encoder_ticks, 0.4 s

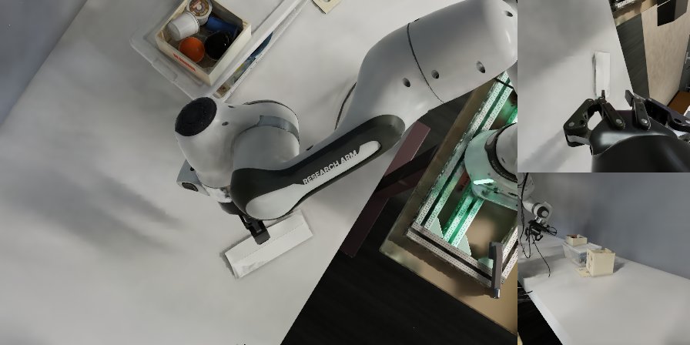R joints -4 22 46 -110 14 114 -27, 429 -371 126, 25 45 -86, 40 76 51, 51. Camera 450 -354 1221, -10 -6 -99, -54 84 0
2007,2295,2570,797,2204,3349,1743,51

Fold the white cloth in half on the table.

2012,2313,2570,808,2184,3356,1764,50
